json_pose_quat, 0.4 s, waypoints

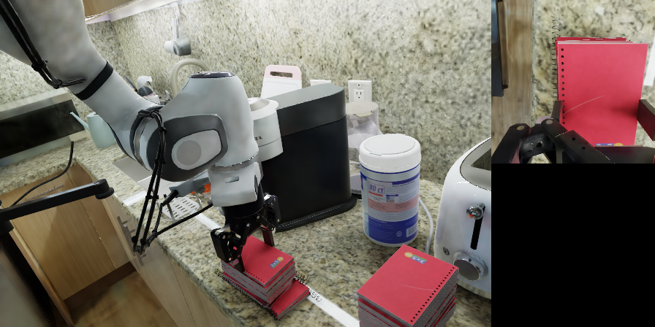R 541 82 77, 0 1 -100, 100 10 0, 76. Camera 302 -333 498, 48 76 -43, 77 -60 -20
{"arm": {"position": [0.541, 0.082, 0.077], "rotation": [0.003, -0.671, -0.741, -0.002], "gripper": 0.076}}

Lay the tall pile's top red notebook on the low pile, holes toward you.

{"arm": {"position": [0.538, 0.081, 0.077], "rotation": [0.001, -0.674, -0.739, 0.001], "gripper": 0.036}}
